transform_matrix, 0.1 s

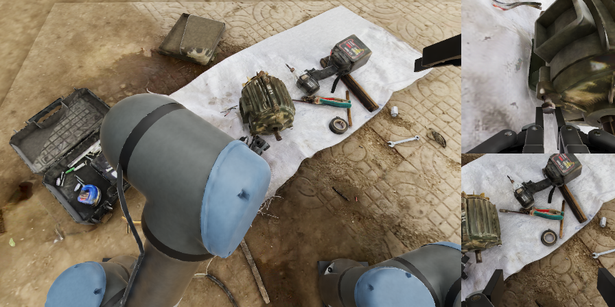R 378 -360 440, 50 2 -86, 1 -100 -2, 88. L 433 -74 56, 84 -26 -47, 20 -67 72, 12. Camera 66 -2 746, 42 2 -91, 2 -100 -1
right matrix: 0.865 0.008 0.501 0.378 -0.004 -1.000 0.022 -0.360 0.501 -0.021 -0.865 0.440; gripper: 0.088
left matrix: 0.498 0.199 0.844 0.433 0.700 -0.667 -0.256 -0.074 0.512 0.718 -0.471 0.056; gripper: 0.012

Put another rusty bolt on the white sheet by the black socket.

left matrix: 0.500 0.200 0.843 0.431 0.699 -0.668 -0.256 -0.075 0.512 0.717 -0.473 0.057; gripper: 0.000
